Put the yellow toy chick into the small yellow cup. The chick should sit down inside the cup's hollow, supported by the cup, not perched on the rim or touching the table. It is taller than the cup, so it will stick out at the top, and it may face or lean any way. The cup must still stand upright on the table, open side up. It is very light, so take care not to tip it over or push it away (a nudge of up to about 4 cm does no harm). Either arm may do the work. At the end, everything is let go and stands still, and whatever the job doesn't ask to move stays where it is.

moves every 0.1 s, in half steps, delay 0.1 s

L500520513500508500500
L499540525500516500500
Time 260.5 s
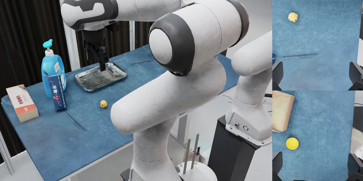C538 R566650549500600497558498418085e634564455 L463648478498600502560503420085e533565381

L499566540498522499500
L500590550497524497500
L500604556495524497500
L500608556494524495500
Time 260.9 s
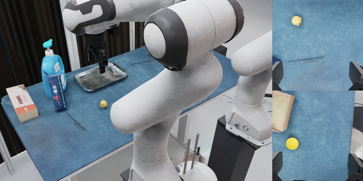C538 R566650549500600497558498418085e634564455 L463654483497600504553505416085e530563385

L500608556494524495500
L500604556494524495500
L501582544495518497500
L502582543495518497500
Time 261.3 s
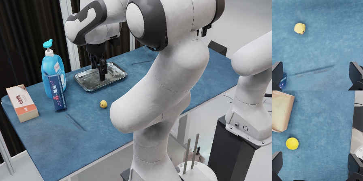C538 R566650549500600497558498418085e634564455 L462668490498600503545504411085e522558396

L501582544497518497500
L500588550498520499500
L500576542497518497500
L502582541497518497500
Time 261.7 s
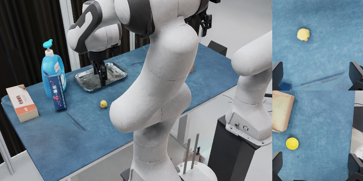C538 R566650549500600497558498418085e634564455 L462677495498600503540503408085e516557404

L500588542497520497500
L499596546497520497500
L499582540497518497500
L500582535495518497500
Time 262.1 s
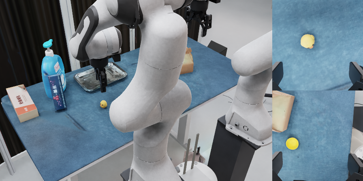C538 R566650549500600497558498418085e634564455 L462689500498600503532503405085e509557416

L499578532497516497500
L500574527497516497500
L501568525497516497500
L502560520497514497500
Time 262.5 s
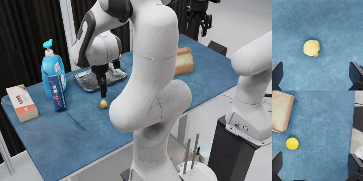C538 R566650549500600497558498418085e634564455 L462699503499600502526502404085e504558427

L501544518498510499500
L503536516499508498500
L502532512499508498500
L501532510499508498500
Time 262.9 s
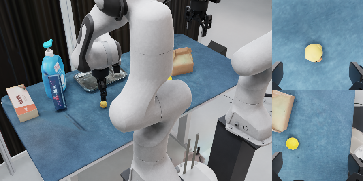C538 R566650549500600497558498418085e634564455 L462704505499600501523501403085e501560432

L502532508499508498500
L502534508499508498500
L502536508499508498500
L502532508499506498500
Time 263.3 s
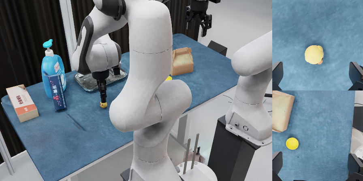C538 R566650549500600497558498418085e634564455 L462706505499600501521501402085e499561434

L502526508
L502520508
L500514508
L502512508
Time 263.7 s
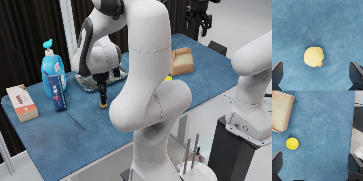C538 R566650549500600497558498418085e634564455 L462708505499600501521501402085e499561436

L502512508
L502510506
L501508504
L501504502
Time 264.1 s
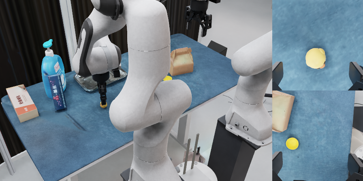C538 R566650549500600497558498418085e634564455 L462710506500600501519501402085e498562438

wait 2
L502496499
L501496498
L501496498
L501496498
L501496498
L501496498
L499496498
L499496498
L499496498
L501496498
L499496498
L499496498
L501496498
L501496498
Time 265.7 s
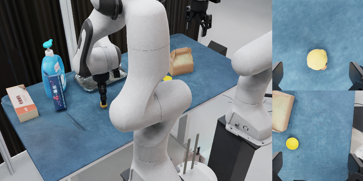C538 R566650549500600497558498418085e634564455 L462710506500600501519501402085e497562439

L501498496
L501500496
L503500495
L503502495
L501500496
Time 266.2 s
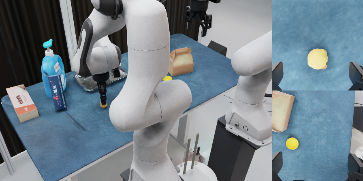C538 R566650549500600497558498418085e634564455 L462710506500600501519501402085e498562438

hold
hold
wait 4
L499512502498500501492
L495522506498500501492
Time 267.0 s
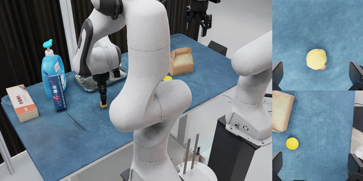C538 R566650549500600497558498418085e634564455 L462710506500600501519501402085e498562438

L495532506498500501485
L495540506498500501492
L496546507498500501493
L495548510
